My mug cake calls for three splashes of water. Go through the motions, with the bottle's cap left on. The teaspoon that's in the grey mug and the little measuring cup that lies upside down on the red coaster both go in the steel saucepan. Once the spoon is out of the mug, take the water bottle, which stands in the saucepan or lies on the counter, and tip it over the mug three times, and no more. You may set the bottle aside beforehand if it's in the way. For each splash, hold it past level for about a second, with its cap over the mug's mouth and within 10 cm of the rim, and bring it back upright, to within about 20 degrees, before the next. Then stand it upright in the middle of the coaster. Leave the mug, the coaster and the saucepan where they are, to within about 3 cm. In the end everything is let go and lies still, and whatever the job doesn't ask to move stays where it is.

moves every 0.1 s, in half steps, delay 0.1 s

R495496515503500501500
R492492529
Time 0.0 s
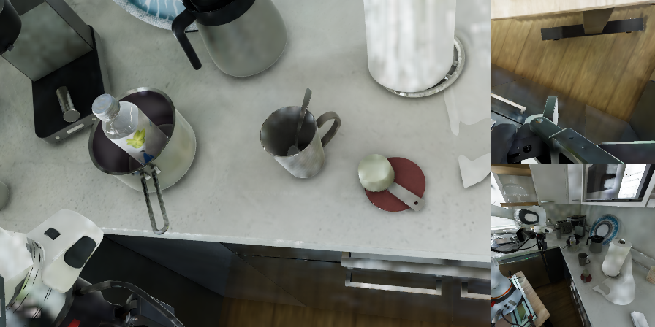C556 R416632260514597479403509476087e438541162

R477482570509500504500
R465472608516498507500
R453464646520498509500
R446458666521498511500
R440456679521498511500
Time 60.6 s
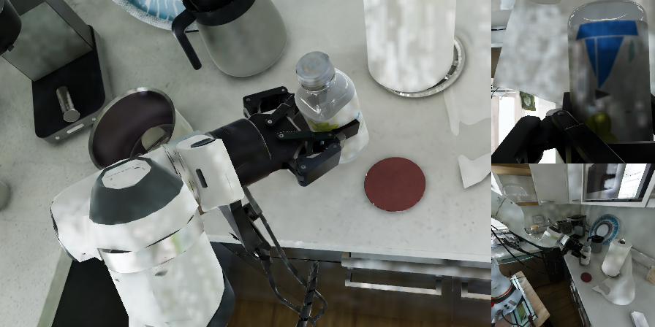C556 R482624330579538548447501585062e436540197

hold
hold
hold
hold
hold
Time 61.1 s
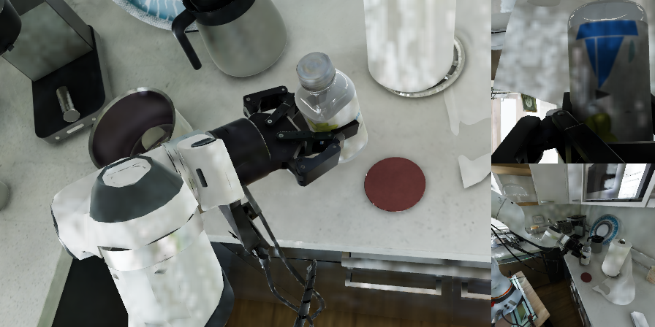C556 R482625331579538548448500585062e436540198

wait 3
R501498497488494491490
R501498497472488482490
R501498497444474466490
R501498497423462453490
R502498499402454443490
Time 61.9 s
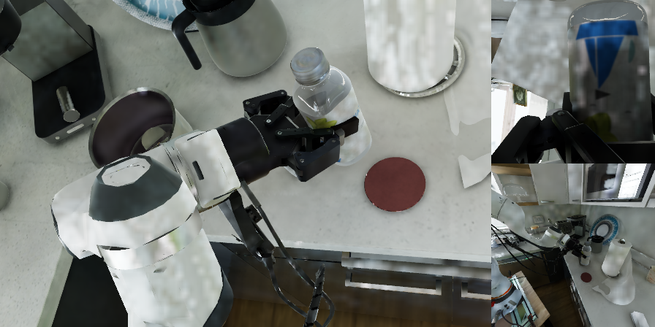C556 R482625331579538548442524578062e436540198

R502498499390448434490
R500498500383444431490
R500498500382442429490
R500498500379442428490
R500498500379442428490
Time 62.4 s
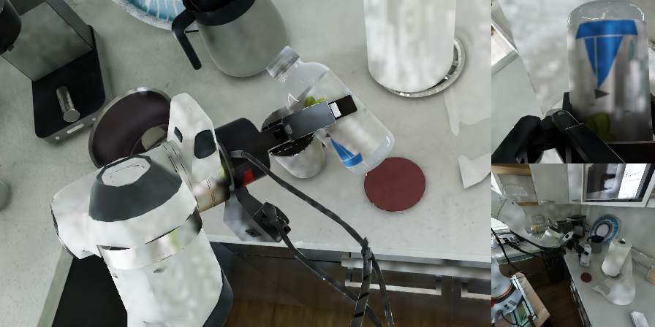C556 R482624331580538547450585516062e436540198

R500498500383444431490
R500498500390446434490
R500498500409456447490
R500500500427464458490
R500500500454476474490
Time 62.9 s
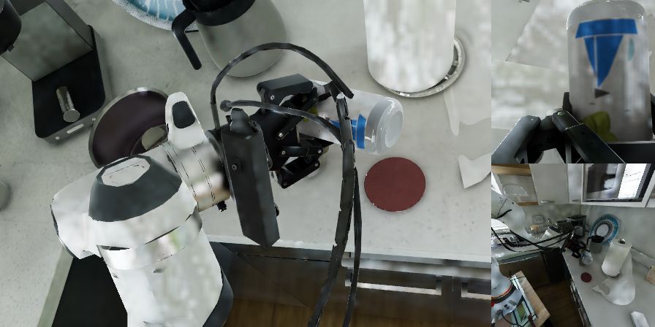C556 R482624331580538547490585448062e436540198

R500500500475486485490
R498500501487492494490
R498500501492494495490
R498500501495496499490
hold
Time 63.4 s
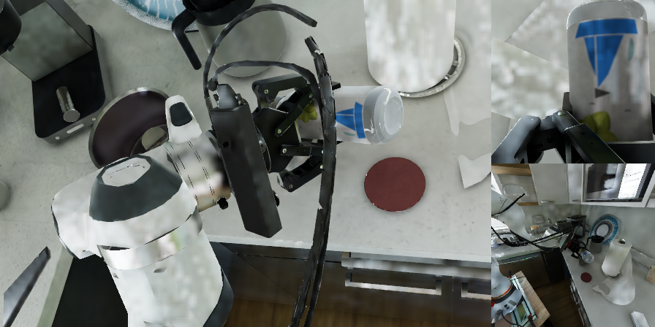C556 R482624331580538547498579439062e436540198

hold
hold
R498498501514504508490
R498498501529512517490
R497500499557526536490
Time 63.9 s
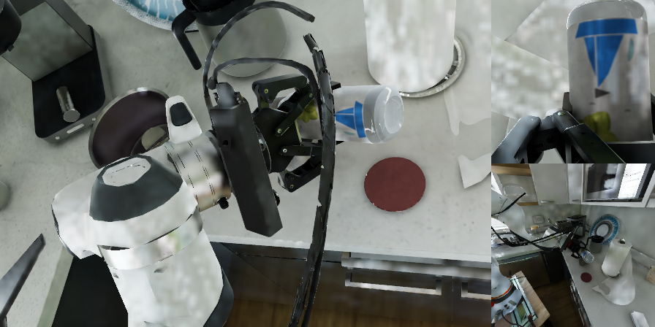C556 R482624331580538547496581441062e436540198

R497500499578536548490
R497500499599544559490
R497500499610550566490
R497500499618554571490
R497500499622556573490
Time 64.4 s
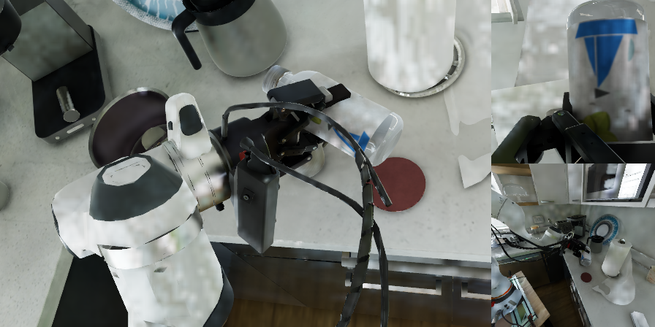C556 R482624331580538547457590500062e436540198

R497500499622556573490
R497498499622556573490
R507508496617552569490
R515518491612548568490
R538548482591528557490
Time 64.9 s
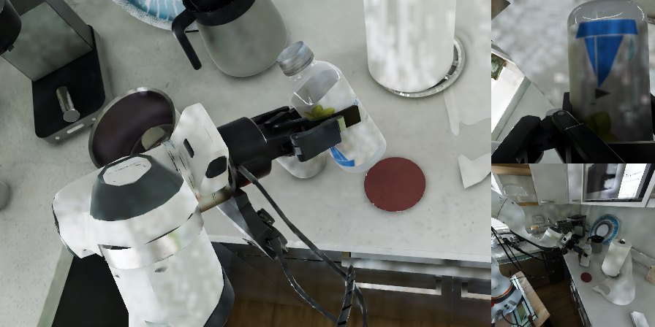C556 R483625330579538547440536572062e436540198

R561574473573510547490
R570600465545496531490
R568616461524488520490
R542602472512488512490
R518586484506492506490
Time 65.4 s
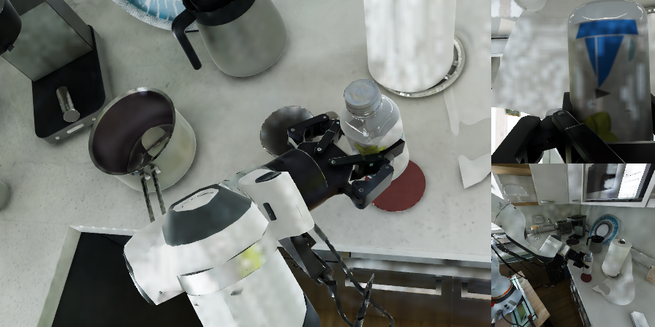C556 R495640325573537558437502578062e438541201

R502562496503496505490
R496546500502496503490
R495530503
R495522503504496502490
R496512505505496501490
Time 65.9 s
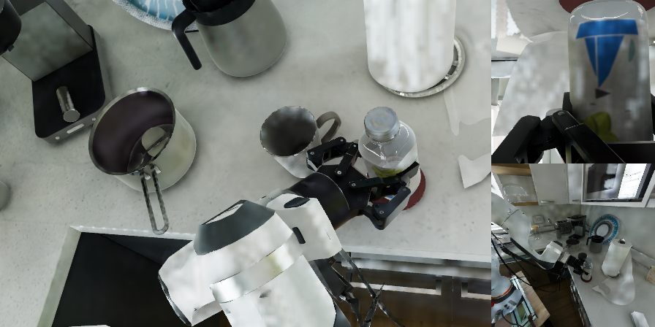C556 R496649324572538558437502577062e438542206

R496508505505496501490
R496504505
R496504505
R496502505
R496502505
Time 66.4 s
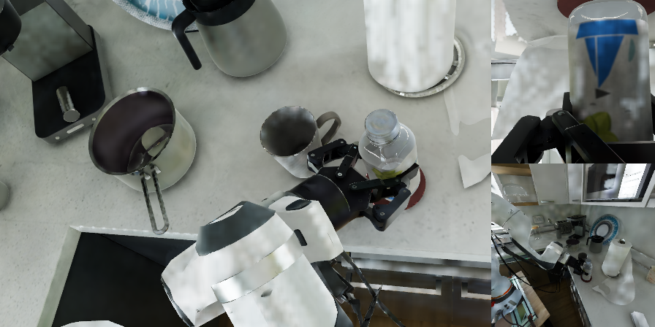C556 R496649324571538559436501577062e438542207

R497502502
hold
hold
hold
hold
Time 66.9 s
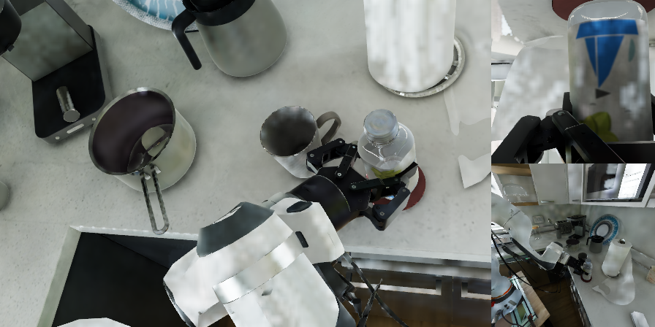C556 R496650325571537560435500576062e438542207

hold
R499500498500502500526
R499500498500502500526
R499500498500502500526
R501500497500502500519
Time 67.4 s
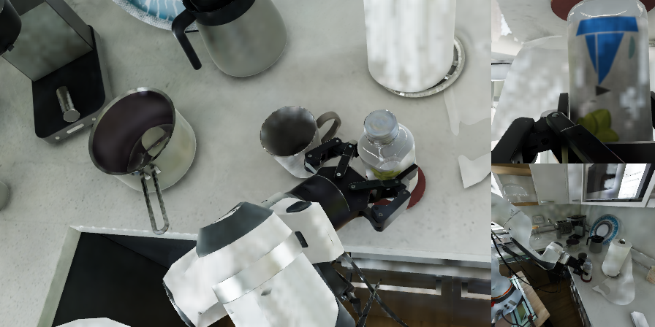C556 R495650325571537560435500576078e438542207

R494496490500502500509
R485492483
R462476465
R442460444
R429440429
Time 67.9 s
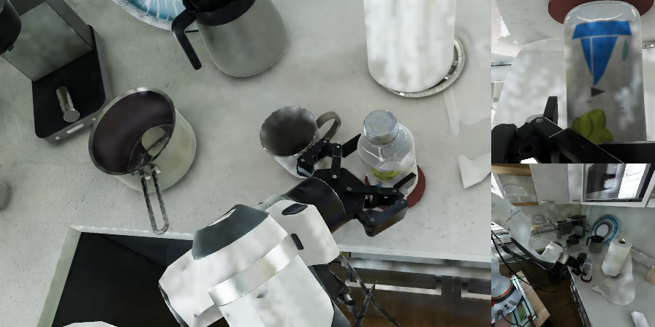C556 R492649324570538560435498576087e438541203

R423426420
R439430427
R457440437
R478460452
R491476466495502496500
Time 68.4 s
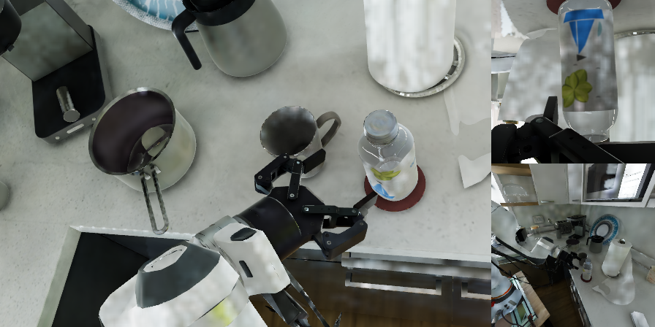C556 R481640315570538561435497576087e439539189

R497486476495502496500
R500490484495502496500
R501490486497502495500
R500490488497502495500
R500492488
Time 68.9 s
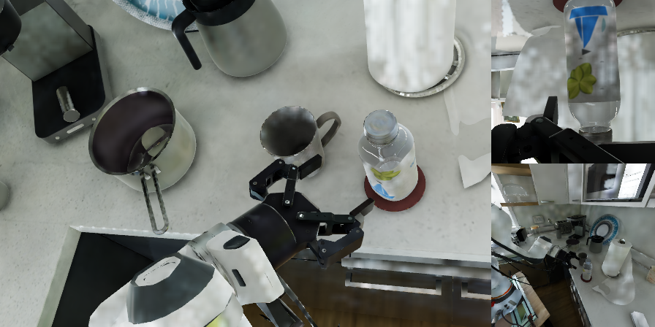C556 R481639313570538560435498576087e440539185

R499494491
R501496495
R503498498
R504498500
hold
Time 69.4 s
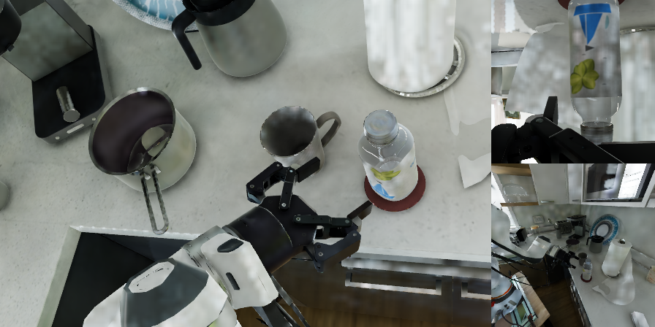C556 R480638312571537560436500576087e440539183

hold
hold
hold
hold
hold
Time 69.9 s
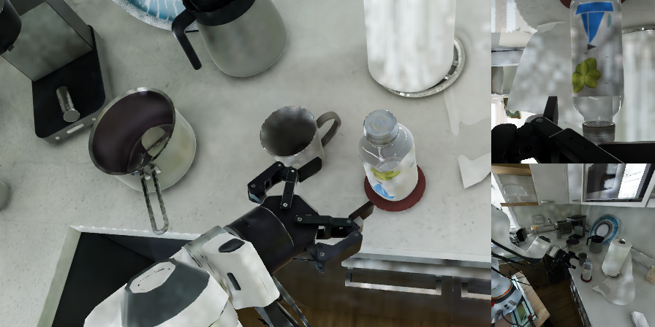C556 R481638312571537560436500577087e440539183

hold
hold
hold
hold
hold
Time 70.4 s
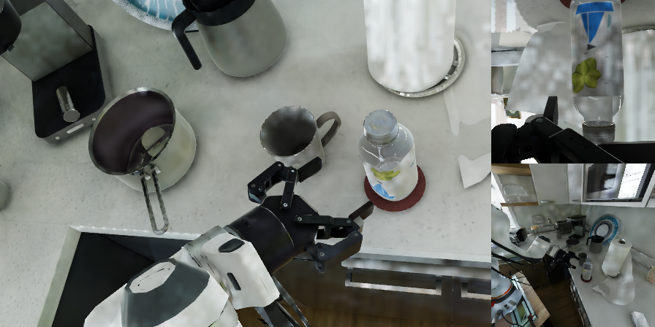C556 R481638312571537560436500577087e440539183

hold
hold
hold
hold
hold
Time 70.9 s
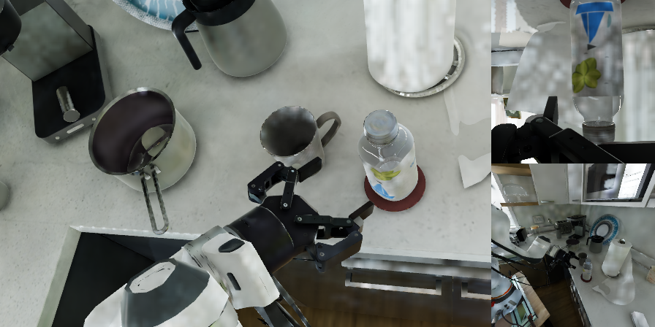C556 R481638312571537560436500577087e440539183

done
